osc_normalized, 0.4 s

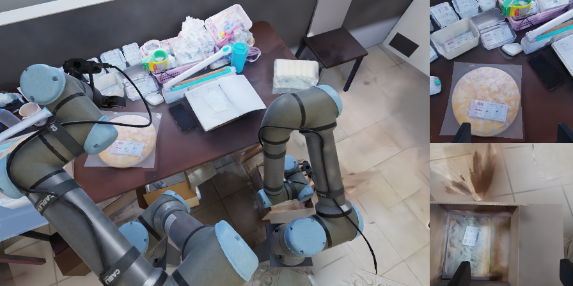R 312 -430 -188, -1 -42 -91, -98 -19 10, 88. L 375 339 444, 51 1 -86, 0 -100 -1, 87. Camera -105 16 1074, 47 -1 -88, -3 -100 0

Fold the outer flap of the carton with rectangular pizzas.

[-0.489, -0.215, 0.243, 0.070, 0.105, -0.145, -1.00, 0.000, 0.000, 0.000, 0.000, 0.000, 0.000, -0.99]
